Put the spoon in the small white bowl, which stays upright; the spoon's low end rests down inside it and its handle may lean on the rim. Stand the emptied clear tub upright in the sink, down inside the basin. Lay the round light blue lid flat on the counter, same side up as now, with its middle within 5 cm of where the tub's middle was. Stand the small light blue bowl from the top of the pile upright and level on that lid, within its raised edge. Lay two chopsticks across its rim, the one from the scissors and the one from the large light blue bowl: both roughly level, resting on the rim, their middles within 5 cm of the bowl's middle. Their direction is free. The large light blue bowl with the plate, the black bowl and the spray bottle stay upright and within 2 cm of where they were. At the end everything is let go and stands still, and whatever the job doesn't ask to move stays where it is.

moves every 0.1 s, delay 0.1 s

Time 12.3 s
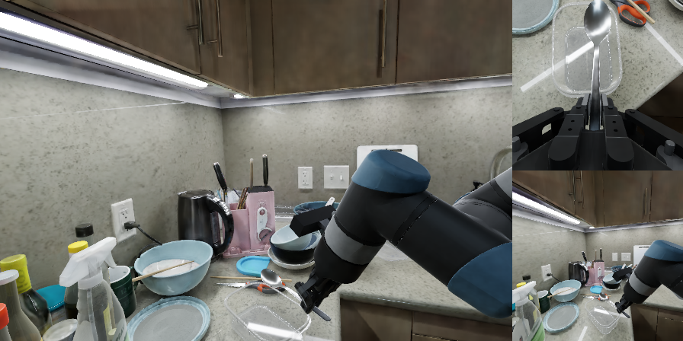C508 R520581355473588539583500556012

hold
R504499510500502500490
R517497536500510500490
R537494573500520500490
R565491610500532500490
R559493597500528499490
R583491614500534499490
R565494584500526499490
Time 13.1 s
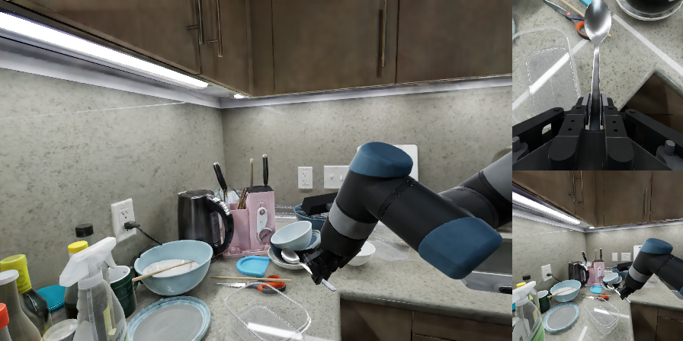C508 R531579376482588543592500538012

R588493596500531500490
R605492600500534500490
R588494580500528500490
R592494574499528500490
R576496556499522500490
